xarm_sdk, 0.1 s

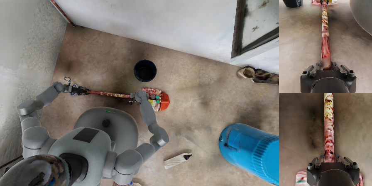R 363 -157 12, -3 17 -98, 99 15 0, 31. L 299 290 11, 10 -70 -71, -99 -14 0, 31. Camera 314 -207 1484, 7 2 -100, 25 -97 0
right.set_servo_cartesian([363.3, -156.5, 12.3, -179.8, -10.1, 98.4])
right.set_gripper_position(271)
left.set_servo_cartesian([299.4, 289.7, 10.9, 179.8, -44.9, -81.8])
left.set_gripper_position(272)

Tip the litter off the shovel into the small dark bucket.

right.set_servo_cartesian([363.7, -156.5, 14.5, -179.8, -10.1, 98.4])
right.set_gripper_position(0)
left.set_servo_cartesian([300.0, 289.5, 13.8, 179.8, -45.0, -81.8])
left.set_gripper_position(0)
